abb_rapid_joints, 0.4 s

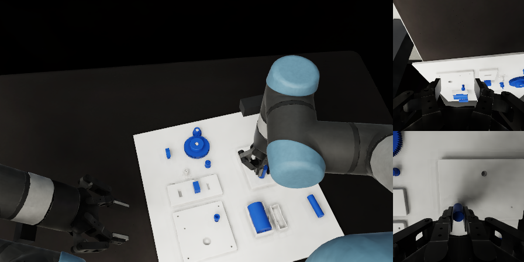R joints -186 -71 114 -132 -90 -19, 532 -164 57, -1 1 -100, 24 -97 -1, 15. L joints -194 -81 139 -163 -130 -113, 402 130 98, 5 -67 -74, 100 7 0, 51. Camera 153 -10 755, 57 -1 -82, -2 -100 0
T_ROB_R: MoveAbsJ [-185.5,-71.0,114.2,-132.5,-89.8,-19.2], vmax, fine, tool0;
T_ROB_R: g_MoveTo 15.1;
T_ROB_L: MoveAbsJ [-193.8,-81.2,139.3,-163.1,-129.6,-112.9], vmax, fine, tool0;
T_ROB_L: g_MoveTo 51.5;

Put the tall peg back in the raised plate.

T_ROB_R: MoveAbsJ [-185.5,-70.9,114.2,-132.6,-89.8,-19.2], vmax, fine, tool0;
T_ROB_R: g_MoveTo 31.0;
T_ROB_L: g_MoveTo 51.6;
